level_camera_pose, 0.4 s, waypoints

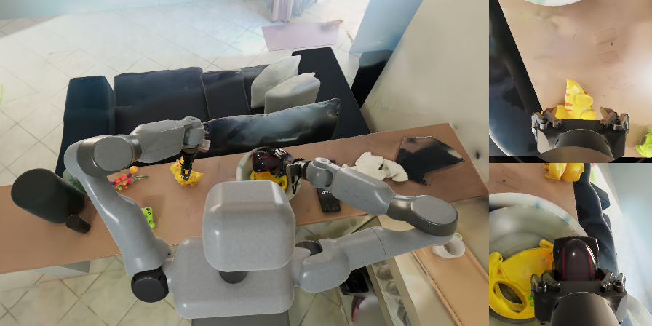R 112 1095 579, -51 70 50, -5 -60 80, 82. L -229 1077 524, -14 99 -2, -15 -4 -99, 89. Camera 1190, 0 89 46, 100 0 0
R528774395449570550495440580082 L443769381486599498485496401089

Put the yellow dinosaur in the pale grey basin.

R528776394449570550495440580041
